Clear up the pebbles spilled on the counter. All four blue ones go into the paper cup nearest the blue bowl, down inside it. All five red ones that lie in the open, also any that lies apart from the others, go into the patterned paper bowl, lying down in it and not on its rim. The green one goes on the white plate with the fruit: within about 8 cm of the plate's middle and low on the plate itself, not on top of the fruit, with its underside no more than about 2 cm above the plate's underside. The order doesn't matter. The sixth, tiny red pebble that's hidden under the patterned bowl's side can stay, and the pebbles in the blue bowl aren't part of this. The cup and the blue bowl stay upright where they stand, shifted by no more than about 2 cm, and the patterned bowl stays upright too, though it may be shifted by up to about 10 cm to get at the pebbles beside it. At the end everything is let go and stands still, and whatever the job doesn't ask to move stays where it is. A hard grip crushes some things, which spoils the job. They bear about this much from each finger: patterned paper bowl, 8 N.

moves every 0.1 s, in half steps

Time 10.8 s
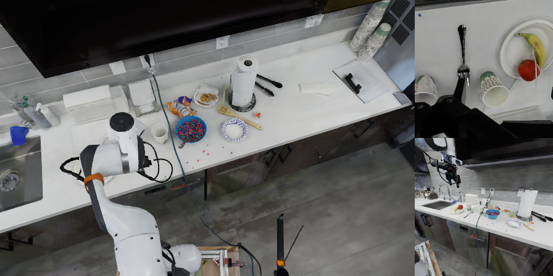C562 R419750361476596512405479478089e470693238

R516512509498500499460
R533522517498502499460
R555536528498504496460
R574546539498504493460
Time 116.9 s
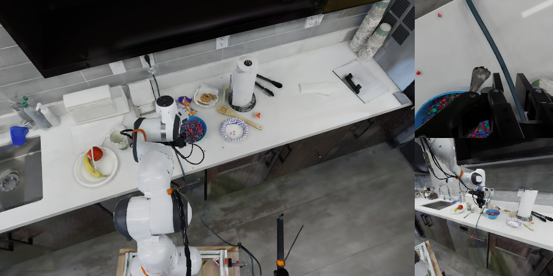C562 R462803400500600496401501513021e464695290

R561536431507492501500
R550528445507494501500
R551534446508494499500
R551540446508494499500
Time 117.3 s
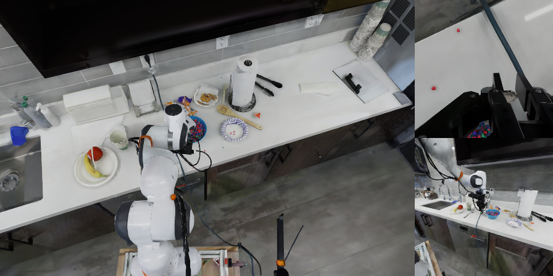C562 R470809393500600496401500511021e466693286

R551546446508494499500
R554558446507492501500
R554564449507492501500
R542554460507494501500
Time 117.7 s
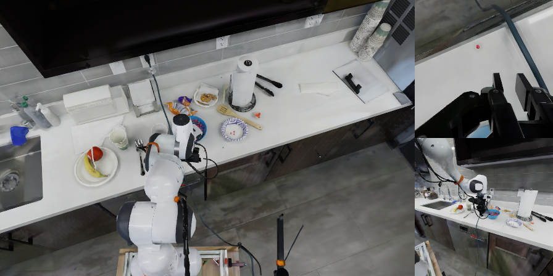C562 R478817387500600496400500510021e467693285

R537558466508494499500
R531564473508494499500
R521552481507494501500
R520558486506496500500
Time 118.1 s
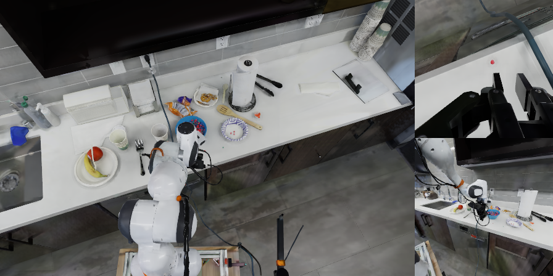C562 R482825383501600497400501508021e468694287

R516556490507496501500
R512546495507496501500
R510544495506496502500
R507540498506498502500
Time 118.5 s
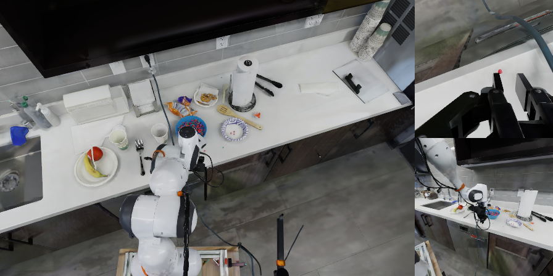C562 R483831382501600497400502507021e468695290

R506534500506498502500
R504532498506498502500
R504528498507498504500
R503522500507500504500
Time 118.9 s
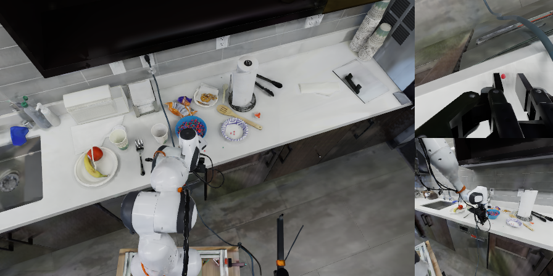C562 R484835382502600497400502506021e468696293

R501520498507500504500
R503518497506500502500
R501518498506500502500
R501516498507500504500
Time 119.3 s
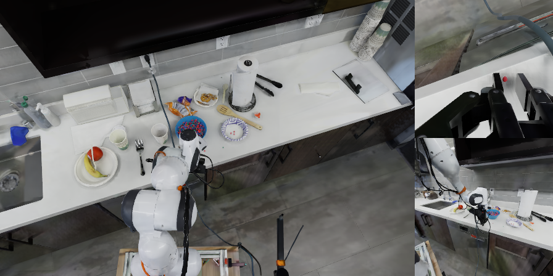C562 R484837382502600497400502506021e468697294

R501516498507500504500
R500516497507498504500
R501512496506498502500
R501510496506500502500
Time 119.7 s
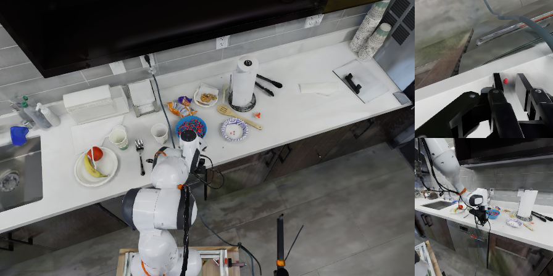C562 R484838382502600497400502506021e468697295

R500506497506500502500
R500504497506500502500
R501504498507500504500
R501504498507500504500
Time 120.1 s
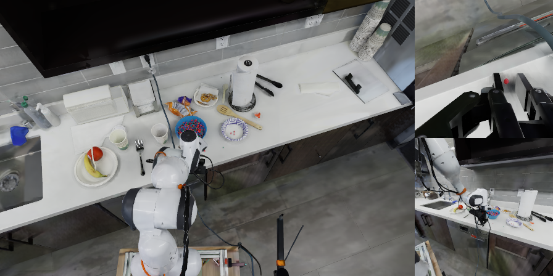C562 R484839383501600498400501506021e468697296

R500504497
R498502496
R497500495
R497500495
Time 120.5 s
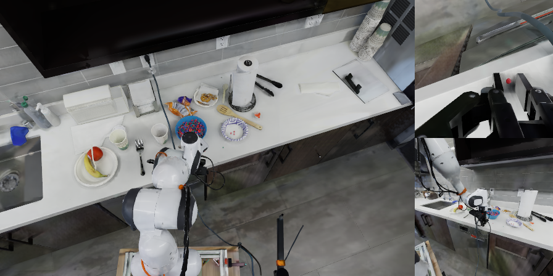C562 R485839383500600500400500506021e468697295

R497500495
R497500495
R497500495
R497500495497500500478
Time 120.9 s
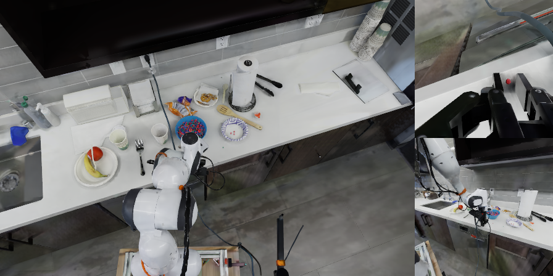C562 R484839383500600501400500506020e468697295

R497502495497500500478
R498502496497500500482
R503502497497500500492
R504502498
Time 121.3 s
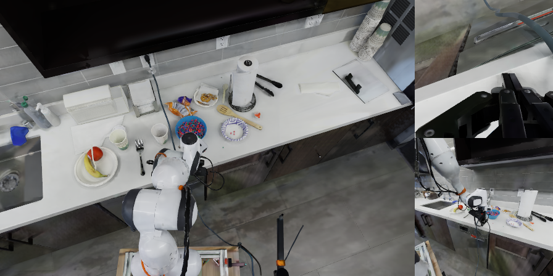C562 R484839382500600501400500506004e468697295

R504502498
R504502498
R504502498
R504502498
R504502498
R509484502
R512468508
R531456529
R547444553
R558440568501500498496
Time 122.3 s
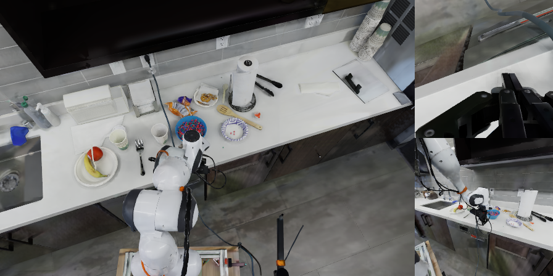C562 R487835384499600500400499506004e469696294

R566446577
R567454581
R569462588501498498496
R551478573
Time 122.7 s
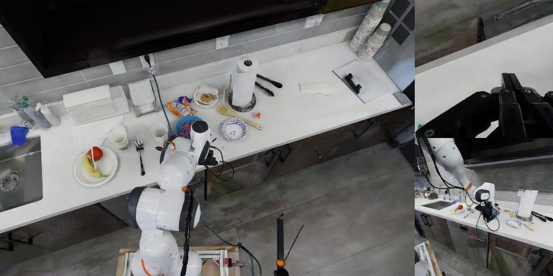C562 R496828392500600502400500507004e471697296

R553484577
R555486581
R563480590
R551484575
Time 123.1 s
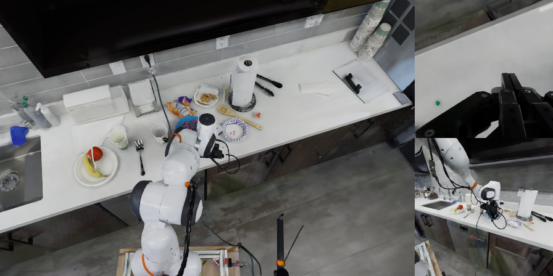C562 R503826400500600502400500506004e472700301

R556486579
R558488583500498497496
R566486593
R553490577
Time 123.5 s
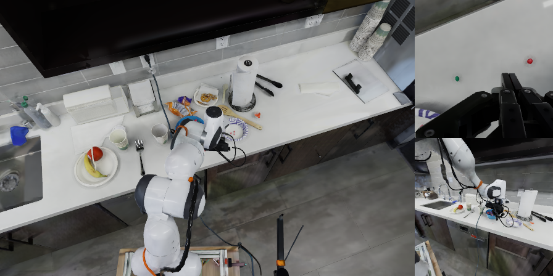C562 R511824409500600503400500506004e475704307

R555492581
R558494583
R563492590
R570496597
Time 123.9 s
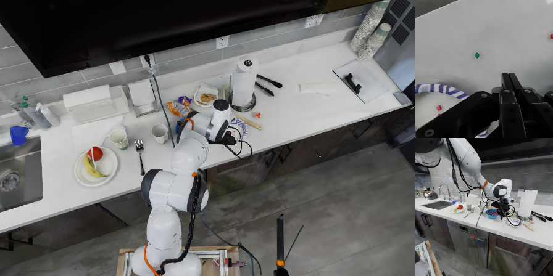C562 R519822417500600503400500506004e477709313

R572502601501500498496
R561506592
R561514592
R560520593
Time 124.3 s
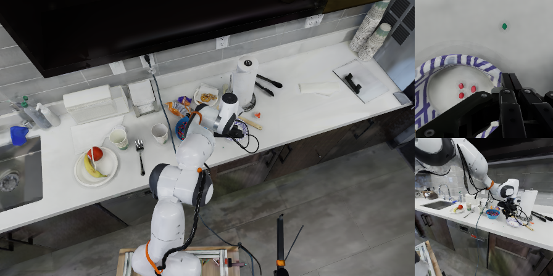C562 R529823426501600503400500507004e481717320

R544516577
R540524576
R534528571
R525524560
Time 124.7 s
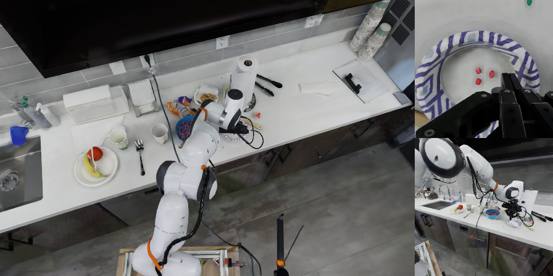C562 R535826433501600503400501507004e485725326

R520528557
R514530549
R511526543
R507526538501496498496
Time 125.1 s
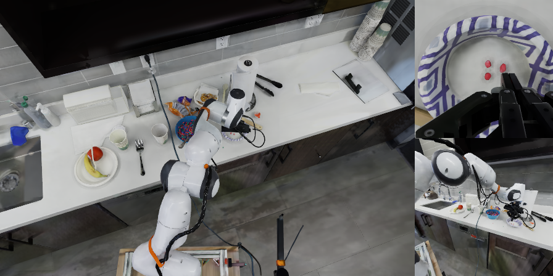C562 R538830436501600503400501507004e487732330

R503522534
R500520531
R497512529
R498510527
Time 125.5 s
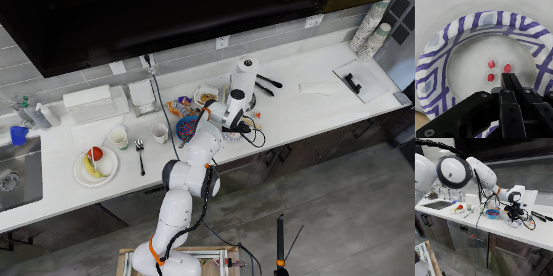C562 R539833437501600502400501507004e488734331

R496510526
R498512524
R498514524
R496512526
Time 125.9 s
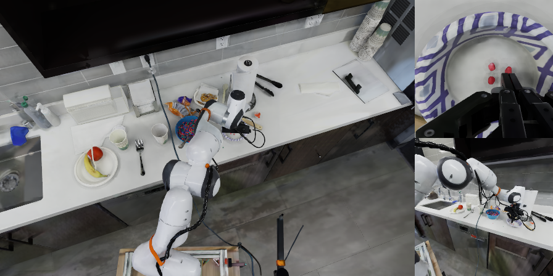C562 R539835437501600502400501507004e488735331

R498508527
R497504529
R498500527
R498500527
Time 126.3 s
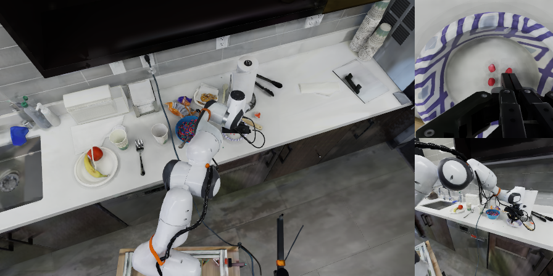C562 R539836437501600502400501507004e488736332

R498500527
R498502524
R499504517
R501504511
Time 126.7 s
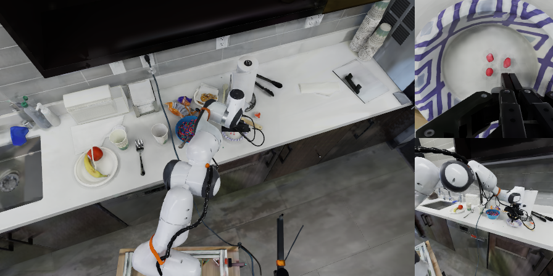C562 R538836440501600503400501506004e488738333

R502502504
hold
R500496497
R501496496
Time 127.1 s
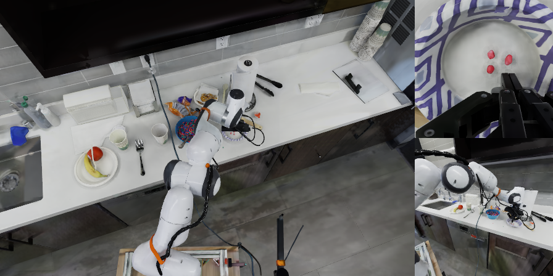C562 R538836441502600504400502505004e488739333

R498496496
R498498496
R498498496
R498498496
R498498496
R498498496
R498498496
R498498496
R498498496
R498498496
R498498496
R498498496
R498496496500502500517
R498496496500502500517
R497478492500498500516
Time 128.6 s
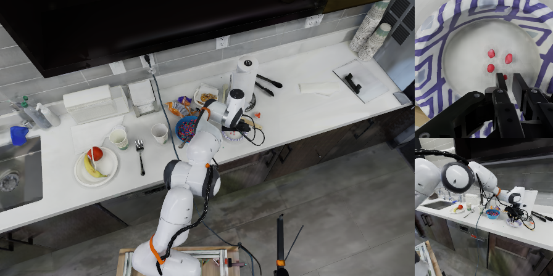C562 R538836441502600504400502505014e489738333

R495460490500494500507
R471436470497482500500
R446420446497470500500
R426430429494464500500
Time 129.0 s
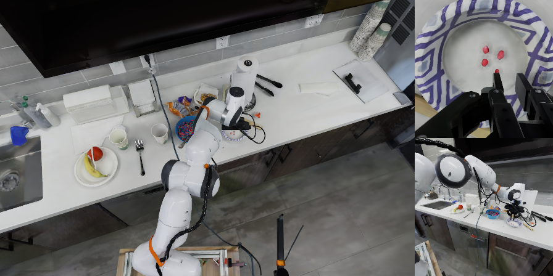C562 R536828439501600505400501499021e487732330

R415446417493462499500
R415464412494464498500
R439484430495472496500
R443496431500472494500
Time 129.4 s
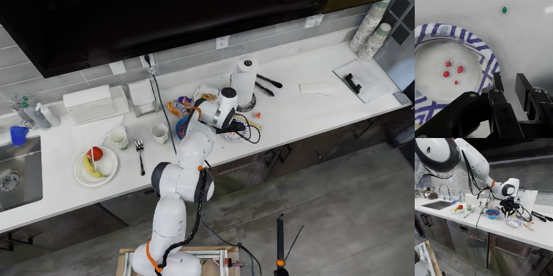C562 R523821429498600502401498485021e481719322

R444502434500470494500
R442506432501468493500
R435510431501466493500
R432512432502466494500
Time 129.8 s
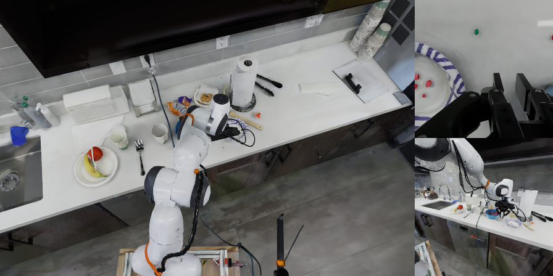C562 R515823421498600500403498474021e478712316

R444510442502470494500
R450518444502470494500
R453524447502470494500
R470520464504476493500
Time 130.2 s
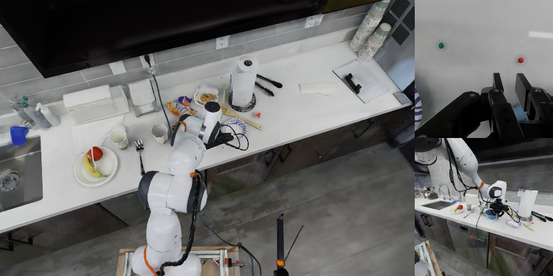C562 R506826412497600499408497462021e476707310

R475526471504478493500
R478528479504478493500
R488524487505480494500
R492526494505482494500
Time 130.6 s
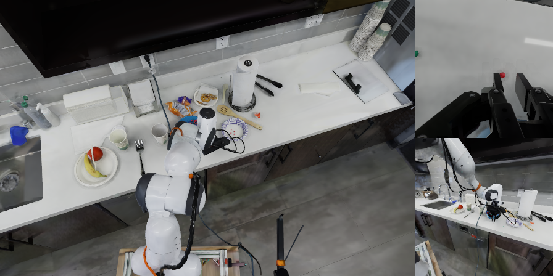C562 R501831406497600498411497455021e474705308

R497526500505482494500
R502522504504484495500
R505520510502486494500
R508520515504488495500
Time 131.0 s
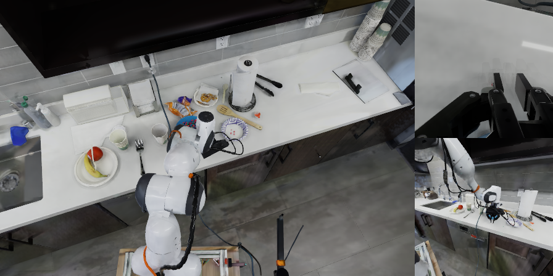C562 R499834404497600498413497450021e474705308

R510518519505490494500
R510520522505492494500
R510522522505494494500
R510522522504494495500
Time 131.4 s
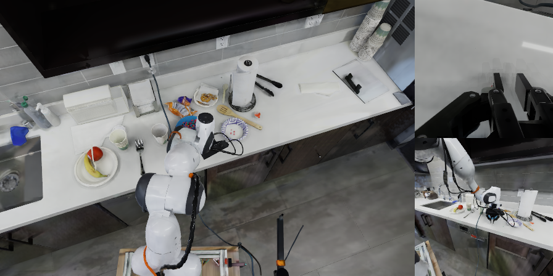C562 R499836403498600498414497449021e474705309

R512520523504494495500
R512518523504494495500
R510518525504494495500
R510514525504494495500
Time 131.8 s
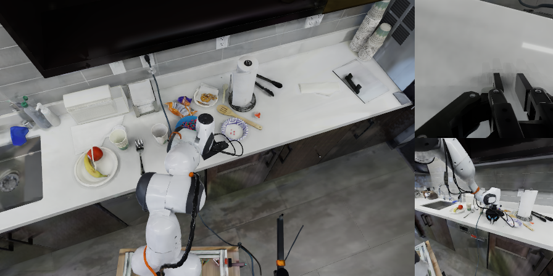C562 R499838403498600498414497449021e474706310

R510512525505494494500
R512510526505494494500
R510508525505494494500
R512508523504494495500
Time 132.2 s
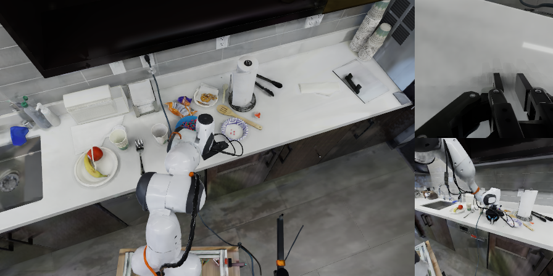C562 R499838403498600498414497449021e474706310

R512508523504494495500
R510508519504494495500
R509506518
R505504515
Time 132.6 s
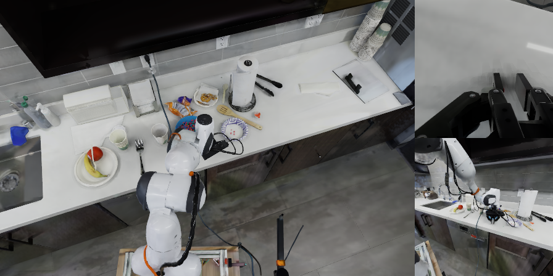C562 R500839405500600500415500447021e474706311

R504502511
R503500505
hold
hold
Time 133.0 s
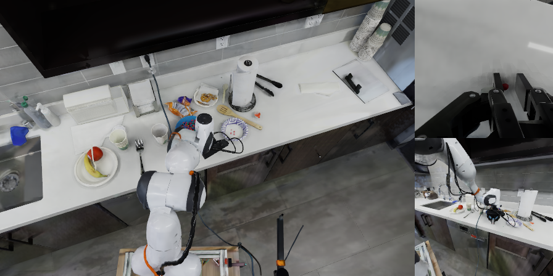C562 R500839407500600501416501446021e474707311

hold
hold
R503502497497502500479
R501502498497500500479
R500502497497500500482
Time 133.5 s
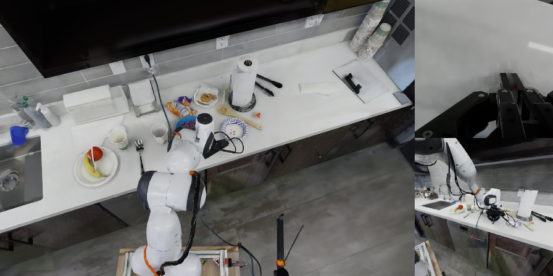C562 R500839407500600501416501446007e475707311

R498502496497500500492
R498502496497500500494
R498502496499500502494
R498502496499502502494
R498502496
R498502496
R498502496
R500482497
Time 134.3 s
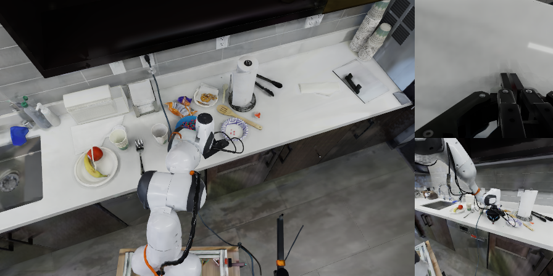C562 R500839407500600500416501446006e475707312

R501462498
R527434515
R551406533
R570404544504500498494
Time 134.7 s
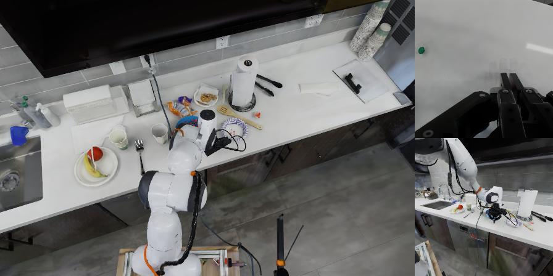C562 R504834409500600499415499447006e476707311

R582414549505498497494
R583432550505498497494
R560456538
R560472543
